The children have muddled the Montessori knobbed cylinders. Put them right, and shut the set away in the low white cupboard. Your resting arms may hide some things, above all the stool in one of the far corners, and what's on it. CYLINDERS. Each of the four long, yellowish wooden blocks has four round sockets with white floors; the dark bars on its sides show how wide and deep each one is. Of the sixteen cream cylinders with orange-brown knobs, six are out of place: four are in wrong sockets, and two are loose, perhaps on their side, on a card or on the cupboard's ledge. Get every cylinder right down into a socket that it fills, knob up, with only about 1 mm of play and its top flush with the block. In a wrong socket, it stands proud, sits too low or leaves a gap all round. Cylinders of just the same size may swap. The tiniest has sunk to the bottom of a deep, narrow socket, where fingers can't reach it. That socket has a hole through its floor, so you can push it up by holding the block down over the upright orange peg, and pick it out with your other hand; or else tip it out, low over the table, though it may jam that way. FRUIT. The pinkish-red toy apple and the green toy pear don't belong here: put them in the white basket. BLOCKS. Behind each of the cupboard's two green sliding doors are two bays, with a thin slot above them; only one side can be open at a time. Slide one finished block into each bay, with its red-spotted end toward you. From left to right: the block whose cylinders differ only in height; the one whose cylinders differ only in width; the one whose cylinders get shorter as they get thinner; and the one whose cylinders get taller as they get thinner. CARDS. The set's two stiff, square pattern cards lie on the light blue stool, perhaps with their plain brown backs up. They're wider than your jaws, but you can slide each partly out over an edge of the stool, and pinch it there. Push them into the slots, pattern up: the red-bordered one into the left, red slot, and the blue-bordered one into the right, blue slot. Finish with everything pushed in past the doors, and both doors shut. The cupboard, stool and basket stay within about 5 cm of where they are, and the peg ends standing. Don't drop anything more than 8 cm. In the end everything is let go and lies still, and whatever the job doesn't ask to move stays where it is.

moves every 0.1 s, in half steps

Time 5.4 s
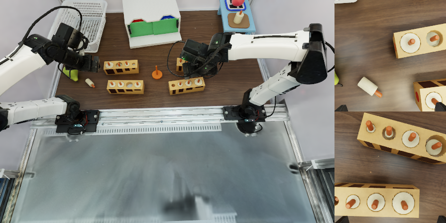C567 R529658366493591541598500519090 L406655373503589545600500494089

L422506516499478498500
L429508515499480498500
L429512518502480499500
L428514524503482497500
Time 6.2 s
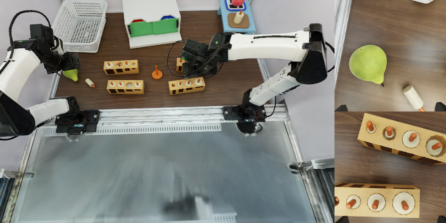C567 R529658366493591541598500519090 L379660376487590542597502526089

L460518533510496499500
L474510532510500499500
L478508529510502499500
L482506528507502499500
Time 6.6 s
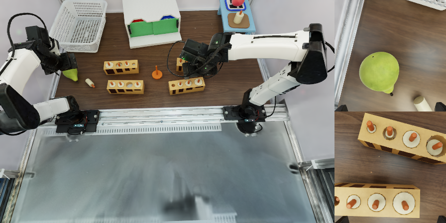C567 R529658366492591541598500519090 L374663378485589544595502530089

L482508523506502498500
L484508521
L485508520506502498500
L487508519506502498500
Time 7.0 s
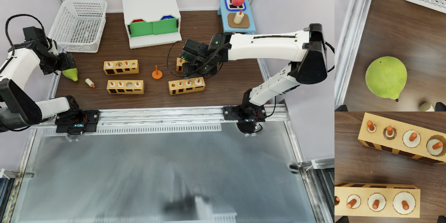C567 R529658366492591540598500519090 L371664379484588544595502532089

L488508520506502498500
L491504518506502498500
L496502517504502499500
L499500514504504499500
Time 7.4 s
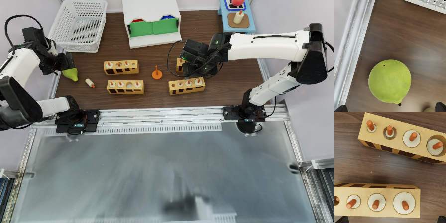C567 R529658366492591540598500519090 L369665380483588544594502533089

L500500513503504497500
L502502512503504497500
L502502512
L501500510
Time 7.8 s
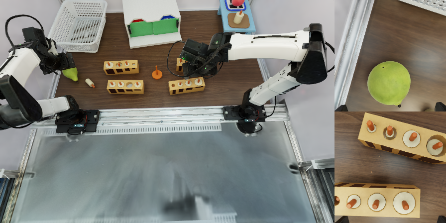C567 R529658366492591540598500519090 L369665381483588545595501532089

L501500507
L501500504
hold
hold
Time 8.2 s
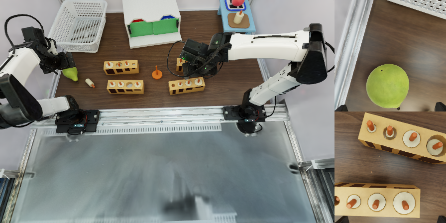C567 R529658366492591540598500519090 L369665382484587546595500531089

hold
hold
L494522505
L488542510
L489540509
